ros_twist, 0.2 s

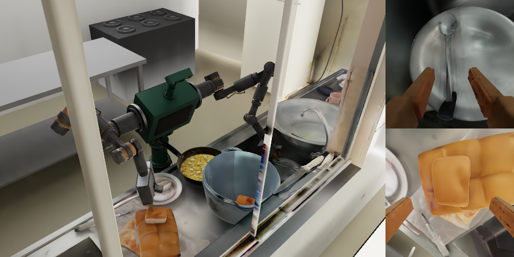R 576 -458 189, 10 10 -99, 76 -65 1, 72. L 592 417 -57, 56 29 -78, 30 -95 -13, 32. Base. Head 0 50. Camera 1389 -976 1188, -61 55 -56, 67 74 0

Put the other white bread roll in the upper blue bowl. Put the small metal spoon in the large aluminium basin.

right_twist: {linear: {x: -0.001, y: 0.001, z: -0.002}, angular: {x: 0.00, y: 0.00, z: 0.00}}
right_gripper: {position: 0.072}
left_twist: {linear: {x: 0.014, y: 0.019, z: -0.032}, angular: {x: 0.01, y: 0.00, z: -0.02}}
left_gripper: {position: 0.032}
cmd_vel: {linear: {x: 0.000, y: 0.000}, angular: {z: 0.00}}
head: {pan: 0.00, tilt: 0.00}
